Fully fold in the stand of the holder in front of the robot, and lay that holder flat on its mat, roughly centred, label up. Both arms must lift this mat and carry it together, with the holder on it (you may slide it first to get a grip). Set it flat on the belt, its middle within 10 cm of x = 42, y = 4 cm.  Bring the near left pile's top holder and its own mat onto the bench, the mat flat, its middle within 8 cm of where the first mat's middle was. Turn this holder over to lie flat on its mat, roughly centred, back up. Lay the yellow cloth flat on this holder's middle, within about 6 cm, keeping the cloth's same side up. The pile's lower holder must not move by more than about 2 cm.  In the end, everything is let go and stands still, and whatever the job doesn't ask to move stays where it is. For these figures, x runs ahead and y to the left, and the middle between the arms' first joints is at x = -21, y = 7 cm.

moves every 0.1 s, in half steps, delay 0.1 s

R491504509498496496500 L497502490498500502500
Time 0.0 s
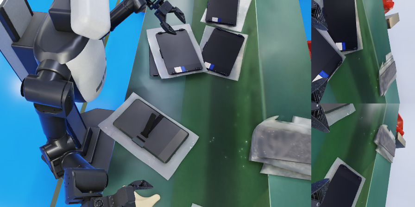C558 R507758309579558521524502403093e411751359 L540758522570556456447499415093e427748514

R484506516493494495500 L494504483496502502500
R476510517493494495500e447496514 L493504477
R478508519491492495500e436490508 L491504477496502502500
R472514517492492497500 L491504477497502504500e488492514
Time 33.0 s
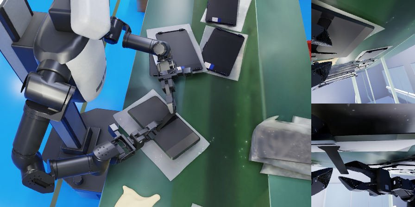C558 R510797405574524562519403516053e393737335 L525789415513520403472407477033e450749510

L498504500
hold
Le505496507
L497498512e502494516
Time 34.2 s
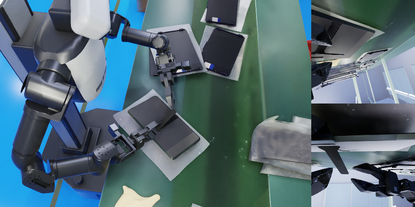C558 R510796405574524562519403516053e394737335 L523788425512522403473407476033e448746517

R502502500500500500483 L488486522503500496500
R500504500500500500486 L487486524505500495500
R498504500500500500494 L485488524505500495500
R500502500 L485486524505500495500
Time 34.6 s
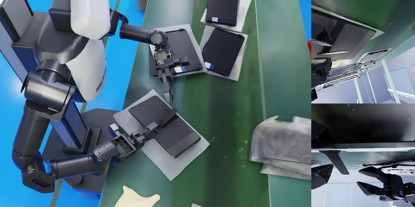C558 R510797405574525562519403516037e394738335 L521785430513524404470409473033e445745521

R500502500 L485486524507500495500
R500504500 L485486524507500495500
L490490515
R500502500500500500482 L488490514506500497500
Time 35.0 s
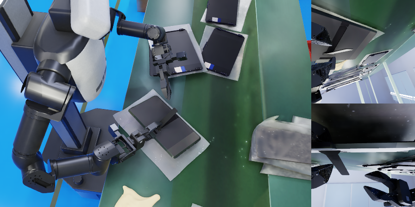C558 R510797405574525562519403516036e394738336 L518783434514528405467411469033e441743525

R500502500500500500482 L484486514507502495500
R500504500500500500486 L480482519509502493500
R500504500500500500494 L480482519509500493500e473494511
L480482517509500493500
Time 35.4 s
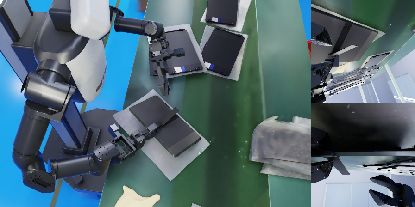C558 R510798405574524562519403516021e394738336 L514780438514535407463415462034e437742527

R500504500 L482482516509500493500
R500504500 L485486512505500495500
R500504500500500500480 L485488512505500495500
R500504500500500500480 L482486514507500495500
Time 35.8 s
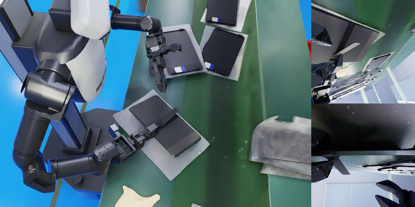C558 R510799405574525562519403516012e394738336 L512777440516539409460419458034e433740530

R500504500500500500486 L478482517509502493500e481480528
R502502500502500500494 L480482517509502493500e481476530
R502500500502500500494 L480484517509500493500
R502500500500500500494 L480482517509500495500
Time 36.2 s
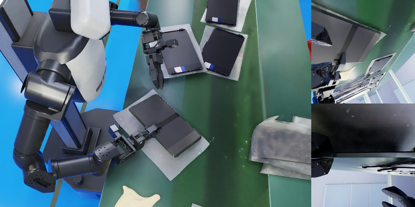C558 R510799405574525563519403516008e394738336 L508775443517544412456423453034e429737533

L483486512507500495500
L486486514507500495500
L482486514509500495500e485478522
L480482517509502493500e483474526
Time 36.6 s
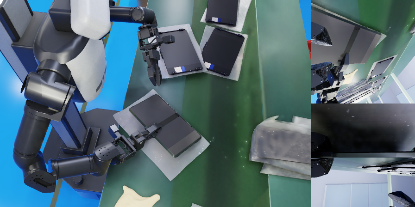C558 R510799405574525563519403516008e394738336 L505772446519548415454428449034e425734536

L480484517509502493500
L480484517509500493500
L480482517509500493500
L483486510505502495500
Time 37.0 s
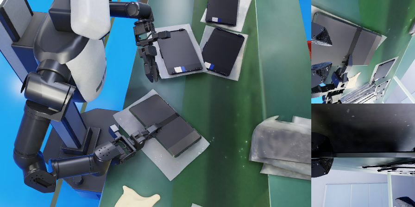C558 R510799405574525563519403516008e395738336 L501769450522553418450434444034e422730539

L485486510505502495500e488476520
L482486514509500495500e484472520
L478484517511500495500
L478482515509502495500
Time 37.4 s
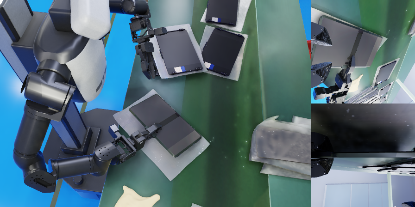C558 R510799405574525563519403516008e395738336 L498767453523557421447439440034e418727542

L482484514507502493500
L484486514507500493500
L481486510507500495500e481476512
R500480500 L465470526517502490500e462458517
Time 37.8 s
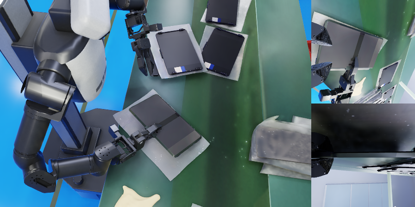C558 R510799405574525563519403516008e394738336 L495764456526561425445445437034e412723543

R500460500 L449456544526502483500
R502468498 L466470532519500488500
R500490498 L487490512505500495500
R498504496
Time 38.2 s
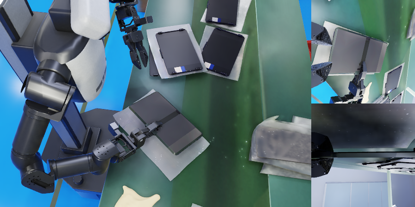C558 R510794405574525563519403516008e393737335 L489759462530567432440458432034e406717544

R498502498 L496498497e501492506
L498498496e503492508
L498498496
hold
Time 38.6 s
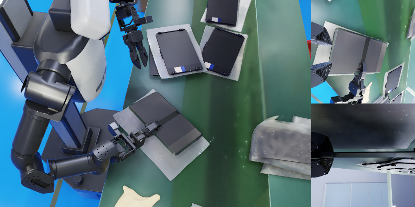C558 R510794405574525563519403516008e393737335 L489759462530567432440457432034e405716544

hold
hold
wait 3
R500488498504500498494 L498502498500498502500
R500476498507500495494 L496504497
